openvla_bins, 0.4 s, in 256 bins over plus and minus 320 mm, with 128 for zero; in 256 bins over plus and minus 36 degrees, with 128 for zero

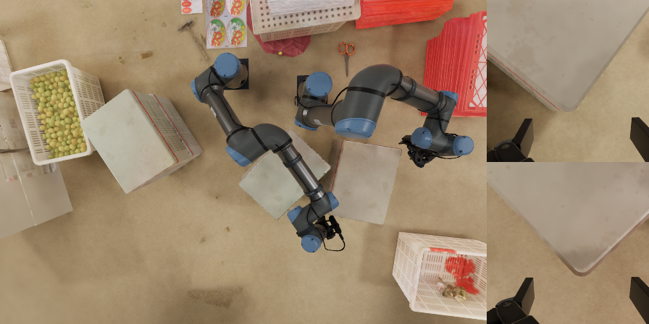R 793 -57 1272, -8 2 100, -61 -79 -4, 87. L 440 295 1351, 52 -17 84, 46 88 -11, 88. Camera 1617, -11 13 -99

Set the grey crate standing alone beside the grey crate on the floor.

128 127 133 128 128 128 255 128 127 135 131 126 127 255
